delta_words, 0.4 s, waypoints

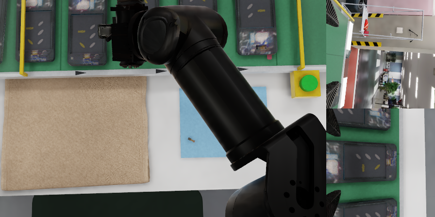R -68 773 263, -1 94 35, 100 1 1, 94. L -566 675 144, -11 4 99, 99 -8 11, 95. Camera 840, -2 99 12, 100 3 0

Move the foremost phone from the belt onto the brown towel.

R down 25 away 8 tipaway 0 close 2 L open 1
